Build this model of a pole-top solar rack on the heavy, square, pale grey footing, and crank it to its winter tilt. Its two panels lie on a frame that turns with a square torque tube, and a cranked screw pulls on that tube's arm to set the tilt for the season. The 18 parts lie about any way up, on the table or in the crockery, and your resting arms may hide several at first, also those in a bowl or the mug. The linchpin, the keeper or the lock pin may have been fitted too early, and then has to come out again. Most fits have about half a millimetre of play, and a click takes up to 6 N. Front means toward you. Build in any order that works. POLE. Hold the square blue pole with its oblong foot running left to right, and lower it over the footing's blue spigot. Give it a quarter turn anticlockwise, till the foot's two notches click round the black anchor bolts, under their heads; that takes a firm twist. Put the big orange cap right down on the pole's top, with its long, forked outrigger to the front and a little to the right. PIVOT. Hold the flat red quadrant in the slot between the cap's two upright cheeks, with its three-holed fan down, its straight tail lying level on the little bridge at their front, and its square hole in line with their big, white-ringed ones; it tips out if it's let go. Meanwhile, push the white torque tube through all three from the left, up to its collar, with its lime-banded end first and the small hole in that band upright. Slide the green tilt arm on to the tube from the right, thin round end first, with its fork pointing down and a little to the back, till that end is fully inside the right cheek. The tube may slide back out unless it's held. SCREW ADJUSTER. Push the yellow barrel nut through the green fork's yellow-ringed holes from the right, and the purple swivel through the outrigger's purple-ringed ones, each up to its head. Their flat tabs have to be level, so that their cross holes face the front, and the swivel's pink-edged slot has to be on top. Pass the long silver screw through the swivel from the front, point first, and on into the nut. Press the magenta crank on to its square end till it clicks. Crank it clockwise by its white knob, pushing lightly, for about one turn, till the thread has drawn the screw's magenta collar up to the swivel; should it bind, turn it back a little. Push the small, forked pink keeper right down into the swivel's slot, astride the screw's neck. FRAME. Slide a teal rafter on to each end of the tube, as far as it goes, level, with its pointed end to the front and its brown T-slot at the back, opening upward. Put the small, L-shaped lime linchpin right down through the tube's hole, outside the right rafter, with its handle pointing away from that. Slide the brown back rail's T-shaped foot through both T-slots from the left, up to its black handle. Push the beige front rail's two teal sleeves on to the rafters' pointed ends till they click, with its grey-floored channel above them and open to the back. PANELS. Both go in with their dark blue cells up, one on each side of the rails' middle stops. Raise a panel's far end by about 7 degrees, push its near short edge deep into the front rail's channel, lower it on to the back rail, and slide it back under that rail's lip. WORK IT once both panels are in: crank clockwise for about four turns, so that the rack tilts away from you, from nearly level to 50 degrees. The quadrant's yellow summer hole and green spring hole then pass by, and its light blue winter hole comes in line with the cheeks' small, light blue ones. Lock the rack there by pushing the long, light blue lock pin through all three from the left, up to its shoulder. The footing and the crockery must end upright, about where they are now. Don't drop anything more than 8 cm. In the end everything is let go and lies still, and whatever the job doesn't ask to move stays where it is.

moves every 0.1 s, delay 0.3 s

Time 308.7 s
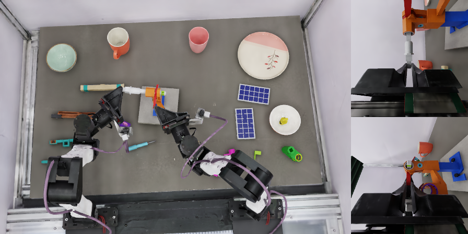C575 R481817344459499591500600501013 L451817358574501567499600499013

L502500500
L504500500
L507500500
L510500500
L508500500
L510500500
L512500499
L514500499
L512500499
L511500499
L511500499
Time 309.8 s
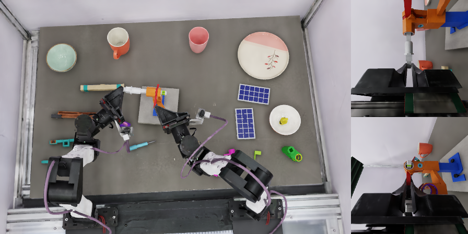C575 R481817344460500592500600501013 L452817359573501568499600499013

L511500499
L511500499
L511500499
L510501499
R498501499 L508501499
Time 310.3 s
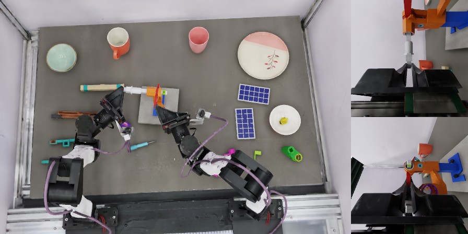C575 R482817344461500592500600500013 L452817359573501568499600500013

R498501499 L508501498
R498500499 L506500498500503500490
R498501499 L505501498500503500490
R498500499 L504500498500503500490
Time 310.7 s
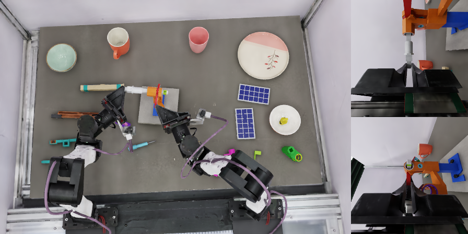C575 R482817344461500592499600500013 L453817359572501570499600500013

R498500499 L503501498500503500490
R498500499 L502501498500503500490
L502500498
L502500499
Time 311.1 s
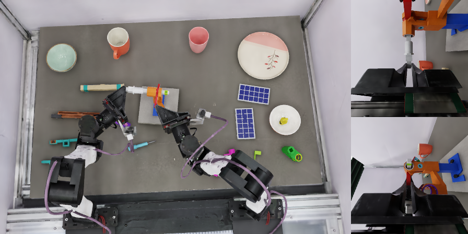C575 R482817344460499592500600500013 L454817359572501569499600500013

L502500499
L502500499
L502500499
hold
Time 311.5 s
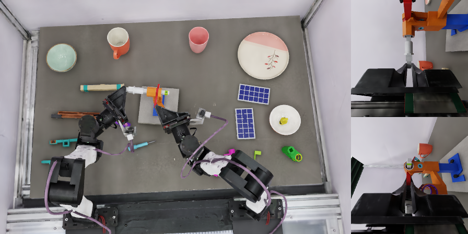C575 R482817344460499592500600501013 L454817359572501569499600500013

hold
hold
hold
hold
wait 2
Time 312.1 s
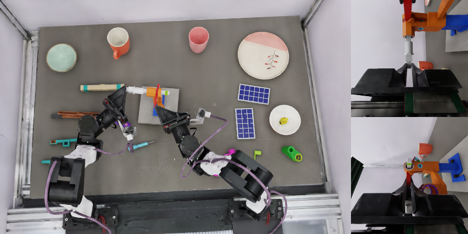C575 R482817344460499592500600501013 L454817359573501568499600500013

L499500500
L498499501500498500490
L497499501500498500520
L497500502500497500520
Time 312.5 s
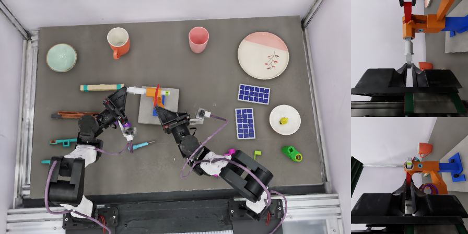C575 R481818344459500591500600501013 L455817358574501567499600500013

L496499502500497500518
L486499509500490500500
L485499510500490500500
L486499510500490500500
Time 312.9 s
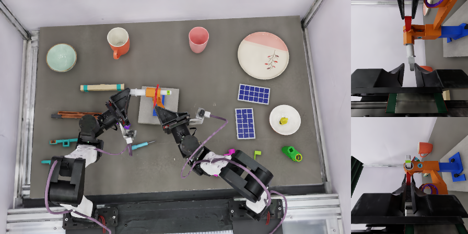C575 R481818344459500591500600501013 L458817356579501562499600500031

L486499510500490500500
L481499506500490500500
L477499503501491500500
L479499502501492500500
L478499499501492500500
L479498497501493500500
L480498495500494500500
L480498496500494500500
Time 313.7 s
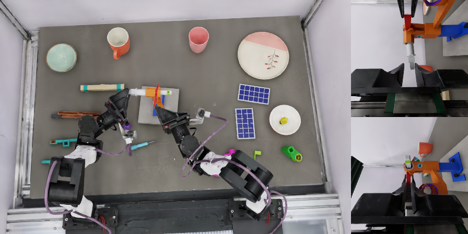C575 R481818344459500591500600501013 L456817356578501563499600500031

L481499497500494500500
L480502497500493500500
L481503497499493500500
L484502499500493500500
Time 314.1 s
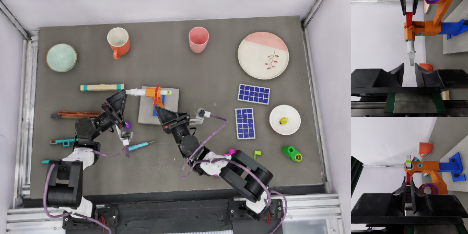C575 R481818344459500591500600501013 L454816354578501563499600500031

L486500500500494500500
L488500501500494500500
L488501501500494500500
L487501502499494500500
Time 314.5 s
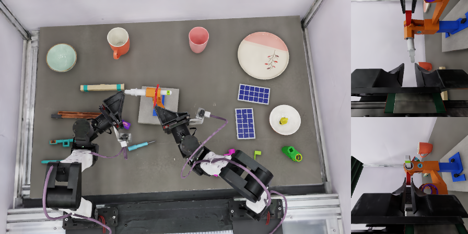C575 R481818344459500591500600501013 L452817353577501564499600500031

L487502502499494500500
L489501502499494500500
L492502502499495500500
L495503502499497500500
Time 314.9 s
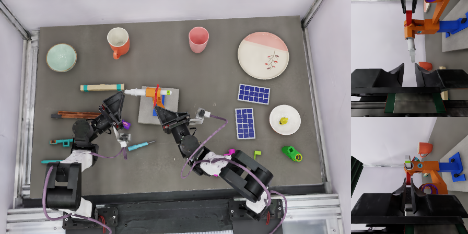C575 R481818344459500591500600501013 L451816353576500565499600501031

L497503502
L498502502
L500502501
L500502501
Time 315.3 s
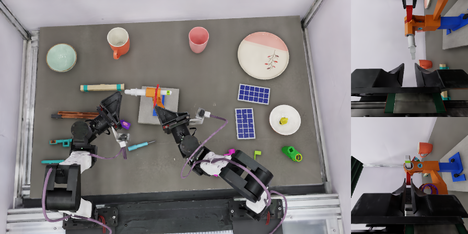C575 R481818344459500591500600501013 L449816353574500567499600500031

L501502500
L501502500
L501502500
L501502500
L500502501
L500502501
L500502501
hold
L499499492501508500500
L499497483502516499500
L496497483502520500500
L498497484503522500500
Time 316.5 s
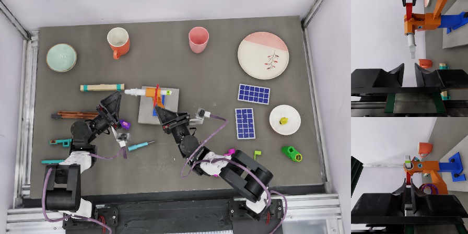C575 R481818344459500591500600501013 L449816353574501567499600500031

L497497489503522500500
L495495493504520500500
L497493495505515501500
L503493498504512501505
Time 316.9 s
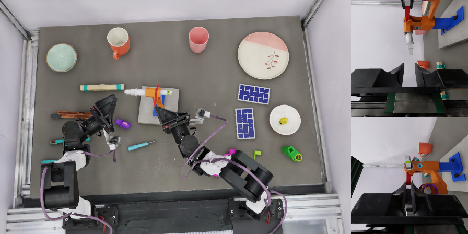C575 R481818344459500591500600501013 L444818350582501557500600498031

L508494502504509501505
L508495507504507501500
L509497507503505501500
L512496505502504500500
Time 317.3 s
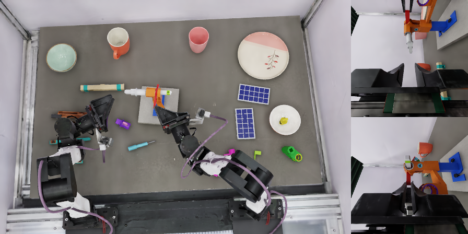C575 R481818344459500591500600501013 L442818350587500549500600500034

L514494504503504500500
L514495504502503500500
L514495505502502500500
L510495504
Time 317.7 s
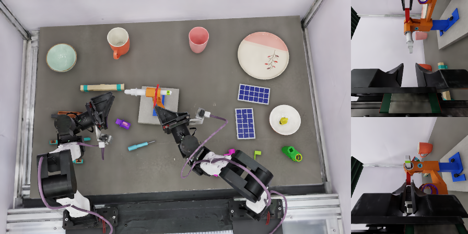C575 R481818344459500591500600501013 L443818352588499547500600501036

L507495504
L505495504
L505496504
L505496503
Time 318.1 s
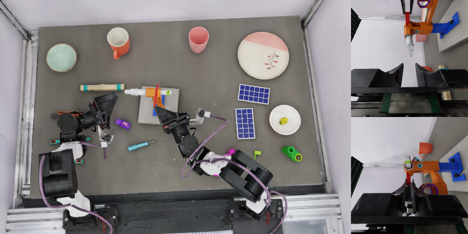C575 R481818344459500591500600501013 L445818352589499546500600501036

L505497502
L503499501
hold
hold
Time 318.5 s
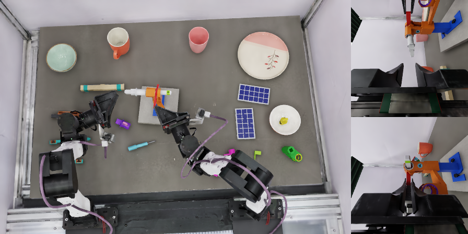C575 R481818344459500591500600501013 L446817353589499545500600502036

hold
hold
hold
L500499500501500500500
